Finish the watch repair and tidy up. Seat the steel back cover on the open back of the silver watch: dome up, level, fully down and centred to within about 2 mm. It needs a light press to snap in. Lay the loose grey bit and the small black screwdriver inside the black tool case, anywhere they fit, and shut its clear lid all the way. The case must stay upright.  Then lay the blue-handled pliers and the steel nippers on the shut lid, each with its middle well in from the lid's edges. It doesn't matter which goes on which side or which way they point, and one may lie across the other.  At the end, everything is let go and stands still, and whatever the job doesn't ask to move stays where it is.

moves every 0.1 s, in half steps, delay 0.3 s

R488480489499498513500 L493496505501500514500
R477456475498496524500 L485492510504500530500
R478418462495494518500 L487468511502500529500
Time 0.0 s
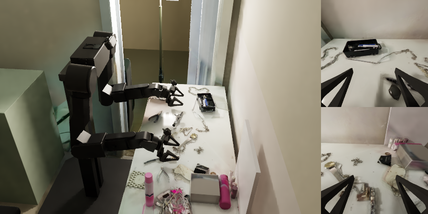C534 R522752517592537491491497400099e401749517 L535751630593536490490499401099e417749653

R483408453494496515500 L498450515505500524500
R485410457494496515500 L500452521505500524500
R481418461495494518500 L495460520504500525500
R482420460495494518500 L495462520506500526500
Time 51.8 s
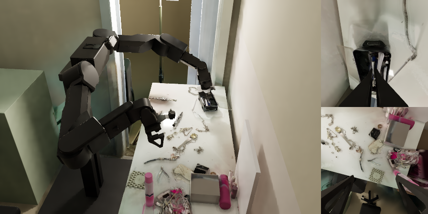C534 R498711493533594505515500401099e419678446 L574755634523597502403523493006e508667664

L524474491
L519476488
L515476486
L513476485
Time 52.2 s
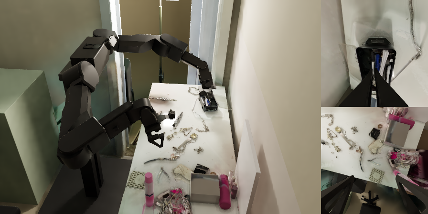C534 R498711493533594505515500401099e419678446 L576755636523597502403523492006e508667663

L514476483
L513478485
L512480491
L507488500
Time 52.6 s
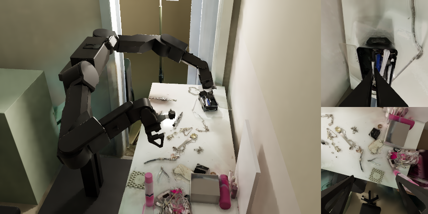C534 R498711493533594505515500401099e419678446 L576755636523597502403524492006e508667663

L503496502
hold
hold
hold
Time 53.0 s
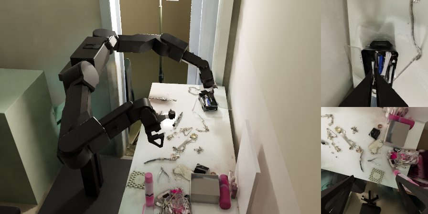C534 R498711493533594505515500401099e419678446 L578753634525597501403525494006e509666662

hold
L515504506501494489500
L530510512502490480500
L509516505500496491500
L495530501
L492542502
L492546502
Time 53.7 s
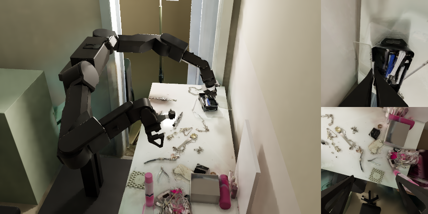C534 R498711493533594505515500401099e419678446 L583751636534594505407534490006e509666662

L492536498
L492532498
L493534500
L492538502
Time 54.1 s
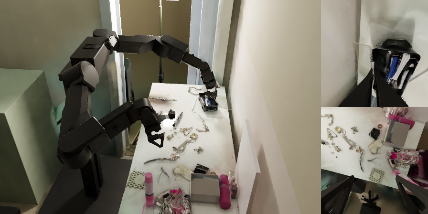C534 R498711493533594505515500401099e419678446 L585754636535594503407535489006e509668660

L491538500
L492536498
L491532500
L488528500
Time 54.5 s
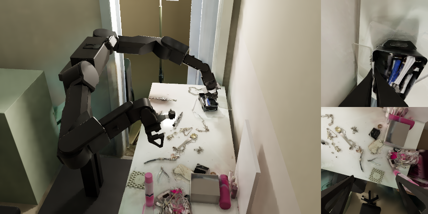C534 R498711493533594505515500401099e419678446 L586756636535594503407535489006e510670657

L487524502
L487524499
L487524499
L486524501
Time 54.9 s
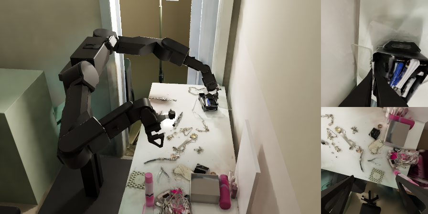C534 R498711493533594505515500401099e419678446 L587758636535594503407535489006e510671655

L485524498
L485524498
L485524498
L485524498
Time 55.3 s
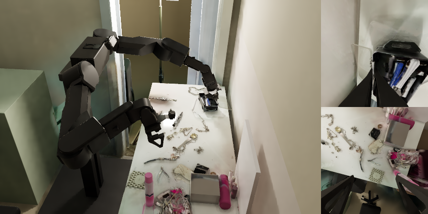C534 R498711493533594505515500401099e419678446 L587758636535594503407535489006e510671655

L485524498
L487524499
L485524498
L485524498
L485524498
L485524498
L484524500500502504507
L484524500500502504507
L484522500500502504505
L486520501
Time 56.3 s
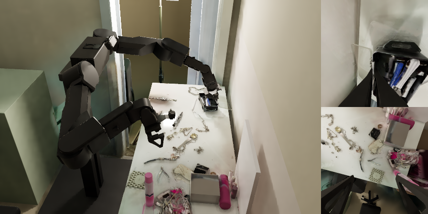C534 R498711493533594505515500401099e419678446 L587758636535593503407536489006e510671655

L486520501
L486520501
L479504500
L473486499
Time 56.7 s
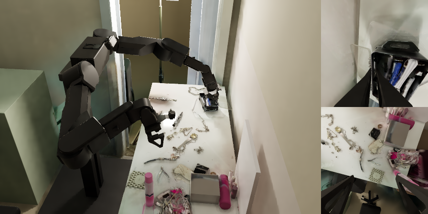C534 R498711493533594505515500401099e419678446 L587758636535594503407535489012e510671655

L466470492
L470452499498502499500
L460454486501506498500
L447458467500512500500
L440466456499518502500
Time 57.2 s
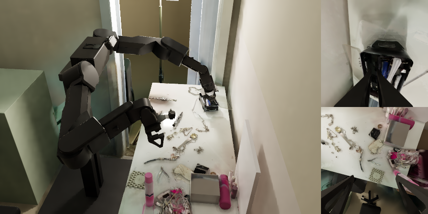C534 R498711493533594505515500401099e419678446 L582759636532595506406532490012e509671658

L439472458502518501500
L439474465503514502500
L435478465503514502500e484500537
L434482467503514502500e485504535
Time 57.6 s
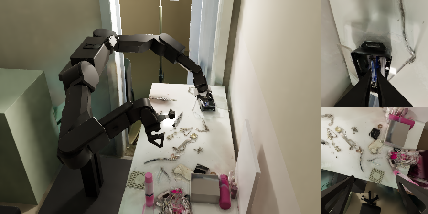C534 R498711493533594505515500401099e419678446 L569757632530595510405530498012e506669668

L429490466501514503500
L429494471502514504500
L428490473503514506500
L427492474503512506500
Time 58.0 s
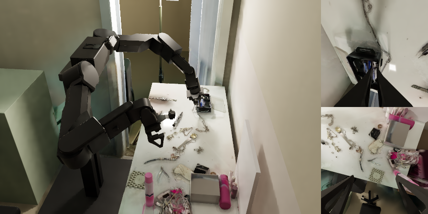C534 R498711493533594505515500401099e419678446 L557756626529595514404528508012e504670672

L428494477504512505500
L423496477506514506500
L426496476506514506500
L426496472503512506500
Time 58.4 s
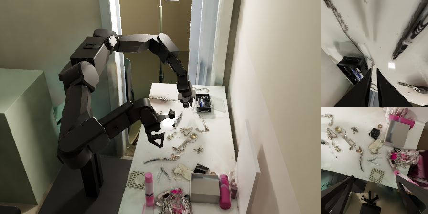C534 R498711493533594505515500401099e419678446 L543757620527595516404524517012e503671673

L426496469503514506500
L424496468503516506500
L423494461502516508500
L423494454502516508500
